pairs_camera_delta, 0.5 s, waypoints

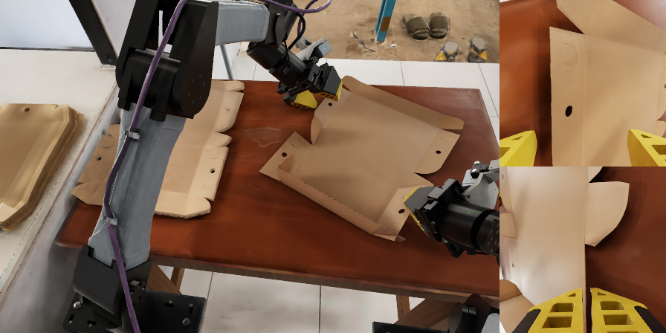R 268 62 562, -29 -16 94, 59 74 31, 1. L 156 -142 714, 76 47 44, 53 -8 -84, 59. Camera 542, -8 -58 -81

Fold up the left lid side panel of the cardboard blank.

R: position x=+0 y=+0 z=+0 grip=-1 | L: position x=+12 y=+4 z=-12 rotation rx=+1.5 ry=+1.1 rz=+0.2 grip=+1
